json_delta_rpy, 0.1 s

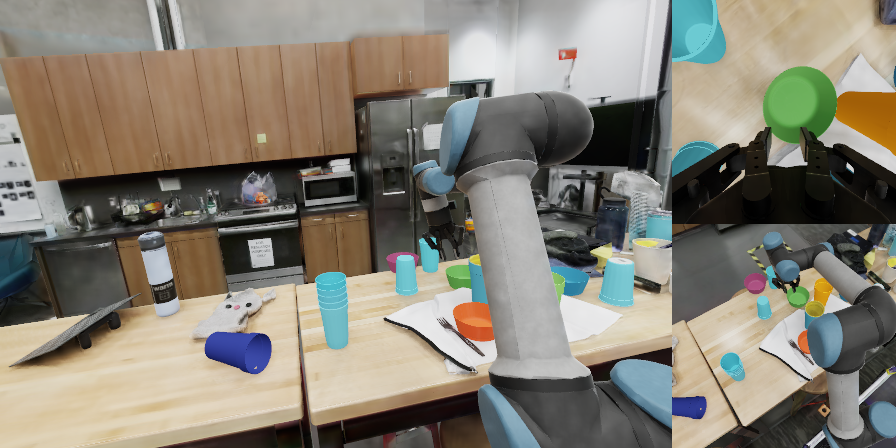R 658 -138 113, -16 -18 -97, -68 -69 24, 32. Camera -211 438 495, 94 -23 -24, -26 -96 -10

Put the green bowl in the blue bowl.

{"arm": {"position": {"x": 0.9, "y": 0.3, "z": -1.4}, "rotation": {"roll": 0.1, "pitch": 0.0, "yaw": 0.4}}}
